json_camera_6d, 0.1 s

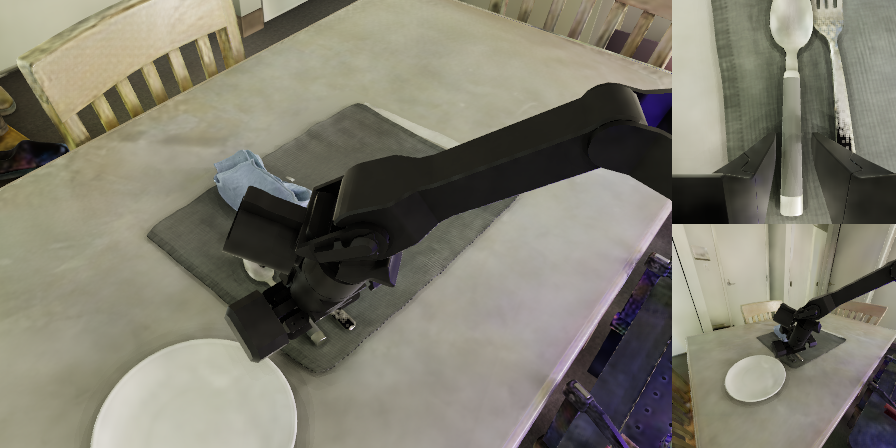R -40 99 671, -27 38 88, 79 -44 43, 23. Camera 569, 0 -70 -71
{"arm": {"position": [-0.040, 0.099, 0.671], "rotation": [-0.548, -0.816, 0.184, 0.792, -0.435, 0.428], "gripper": 0.023}}

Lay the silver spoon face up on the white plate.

{"arm": {"position": [-0.041, 0.100, 0.675], "rotation": [-0.550, -0.815, 0.183, 0.790, -0.437, 0.430], "gripper": 0.023}}
